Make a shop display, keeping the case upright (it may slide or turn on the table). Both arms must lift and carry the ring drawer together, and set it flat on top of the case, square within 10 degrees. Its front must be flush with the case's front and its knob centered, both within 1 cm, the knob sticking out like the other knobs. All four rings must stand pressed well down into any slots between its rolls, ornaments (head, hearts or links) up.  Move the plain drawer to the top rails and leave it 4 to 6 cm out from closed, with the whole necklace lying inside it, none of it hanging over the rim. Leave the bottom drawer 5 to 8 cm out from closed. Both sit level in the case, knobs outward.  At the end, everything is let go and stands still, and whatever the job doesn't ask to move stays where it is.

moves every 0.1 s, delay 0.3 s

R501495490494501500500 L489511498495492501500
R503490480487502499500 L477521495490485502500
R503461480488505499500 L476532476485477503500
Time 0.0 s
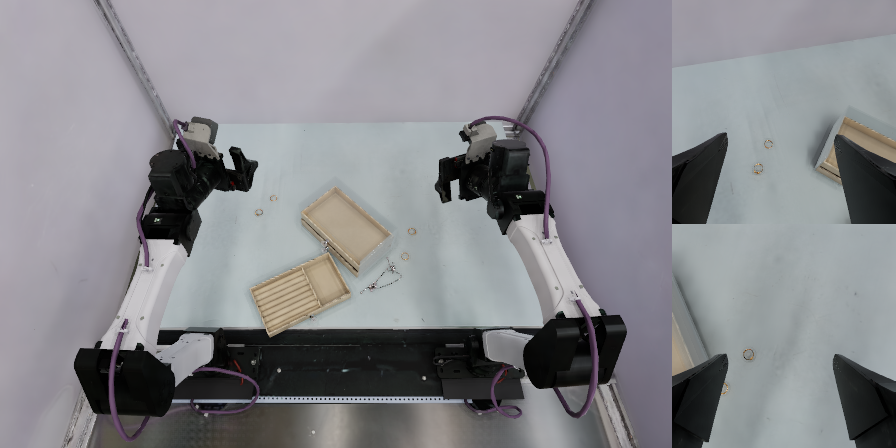C559 R565677391475553581595497531087 L443658392532518593595491469087

R503432485493508499500 L479539457482471504500
R496416488500512499500 L487544439480469503495
R492415485502515500500 L488546431479467502495
R483433480503518502500 L487554432478466501484
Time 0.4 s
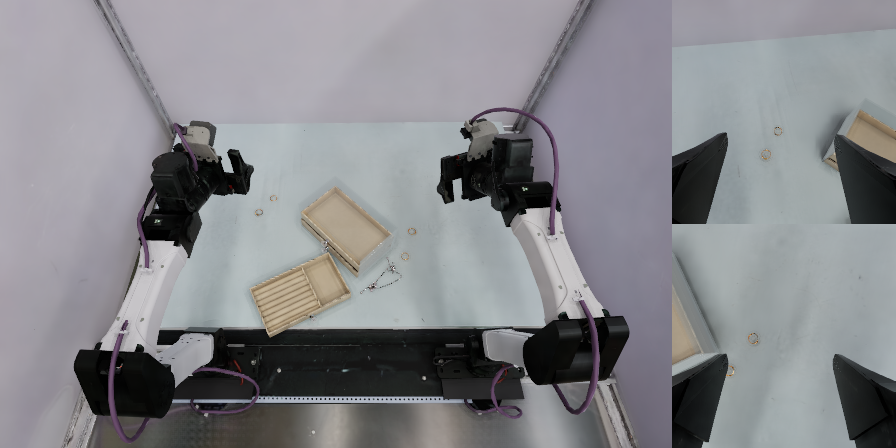C559 R565675387476560577595499531087 L439662391524525594597490478087

R480446478503520503500 L488561432477466501487
R470472472503521505500 L490560436478469501479
R464485470504522507500 L489555440480471501487
R456509466504520508500 L487548447483471500481
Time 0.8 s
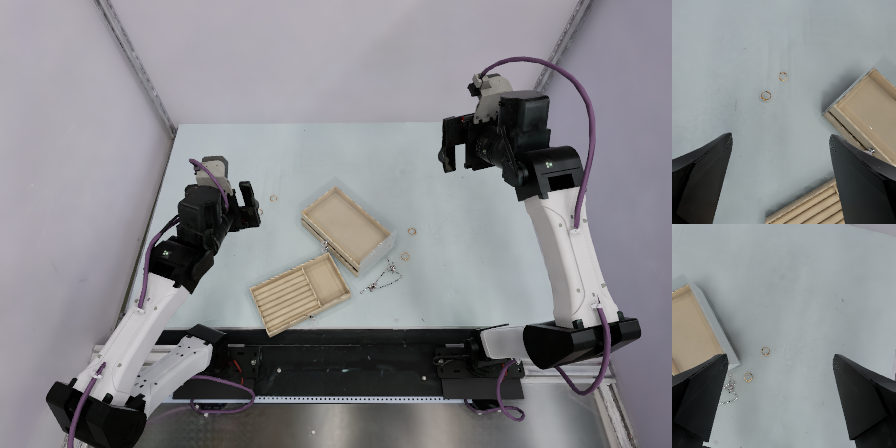C559 R558643385481553583597498524087 L443675370502544590599489503075

R453523464504519509500 L487545452485472499490
R457541466503518509495 L489544455486473499484
R458544472505518510495 L491544457487475498491
R461548480507517511495 L492542460489478499488
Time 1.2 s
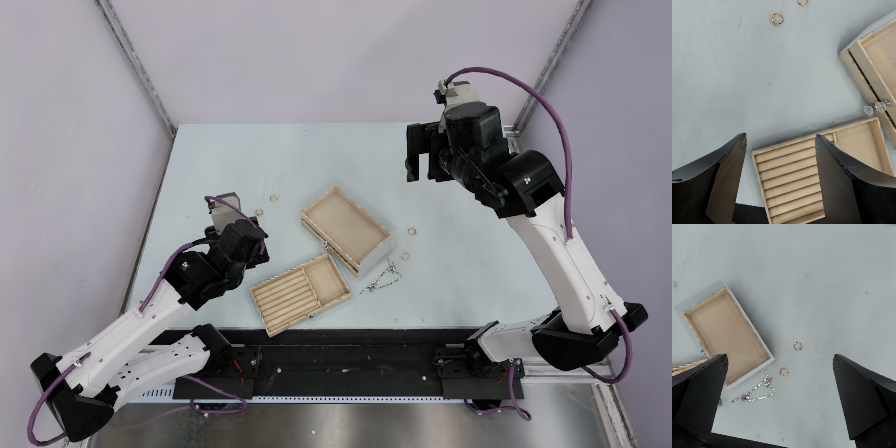C559 R542640375484552584598501518087 L447688354491559580597489520055

R461549484508516512500 L493540464492480501494
R463553490508515512500 L491538467494488504500
R461557494507513512500 L490536470496494506500
R464564498507511510500 L487526478498497506500
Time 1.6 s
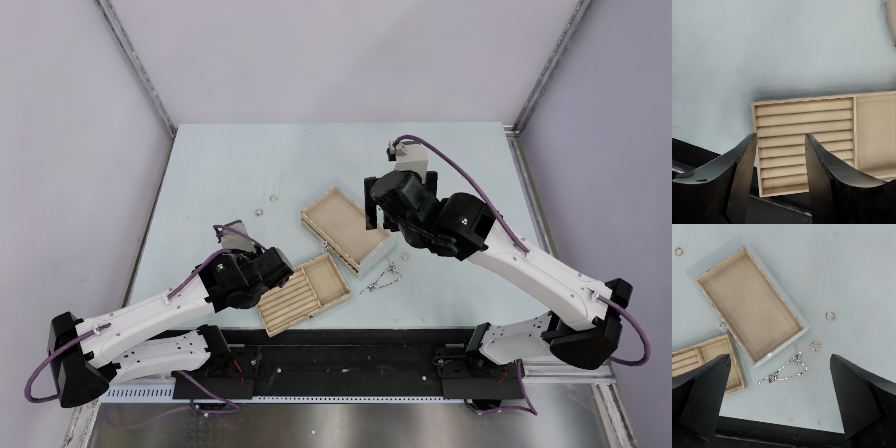C559 R523662360489556582599501513082 L450704340479573565591491540037

R465567500507508509500 L487517486498498506500
R474568503507507507500 L488507493499497505500
R479566505507505506500 L488503496499498505500
R488558508506505504500 L489501496499499505500
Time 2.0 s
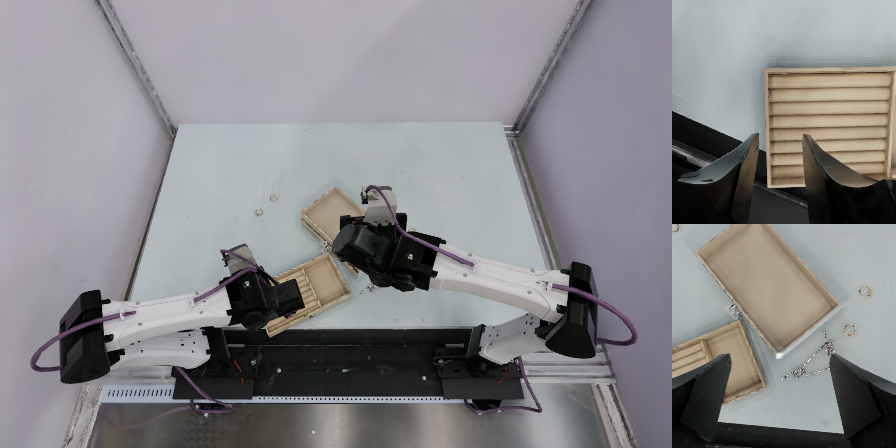C559 R513685354492556583600503508082 L450715332475575561590495544034

R494551508506505503500 L489501496499500506500
R498536509506505502500 L489501496499500506500
R502527508505505501500 L489501497499500506500
R502512508506504501500 L489501497499500506500
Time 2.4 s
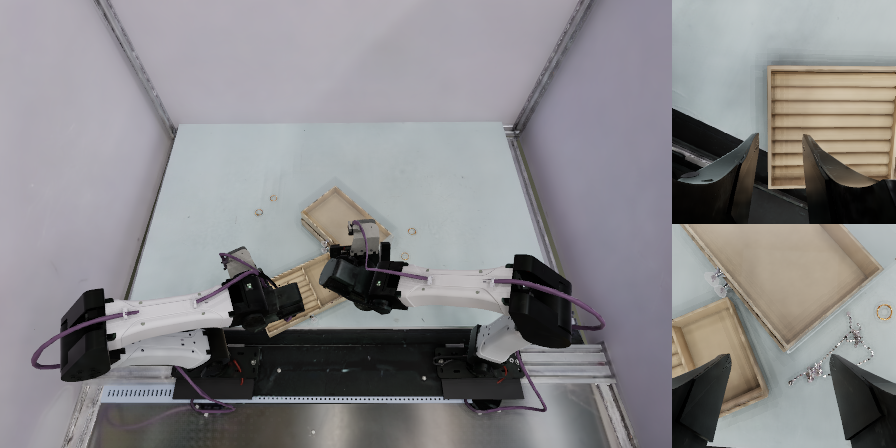C559 R509710352494557582600500507081 L450716331474575560589494546034

R502501508506504502500 L491500498499500505500
R502495507506504502500 L494499499500500503500
R503494507506504501500 L497499500
R504495507505504500500
